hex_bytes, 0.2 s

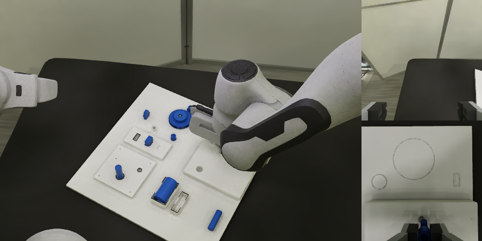R 115 903 603, 1 100 0, 87 -1 -49, 12. L -359 746 678, 7 71 70, 100 0 -9, 76. Camera 955, 0 79 61, 100 0 0

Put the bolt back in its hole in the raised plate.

800800800800800800FFF800800800800800800001
